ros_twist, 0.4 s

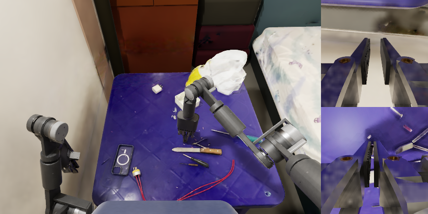R 543 -95 26, -1 0 -100, -27 -96 0, 3. L 370 381 96, 0 0 -100, -100 -7 0, 14. Camera 12 -4 957, 62 3 -79, 0 -100 -3

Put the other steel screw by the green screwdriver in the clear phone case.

right_twist: {linear: {x: 0.000, y: 0.000, z: 0.048}, angular: {x: 0.00, y: 0.00, z: 0.00}}
right_gripper: {position: 0.000}
left_twist: {linear: {x: 0.000, y: 0.000, z: 0.000}, angular: {x: 0.00, y: 0.00, z: 0.00}}
left_gripper: {position: 0.016}
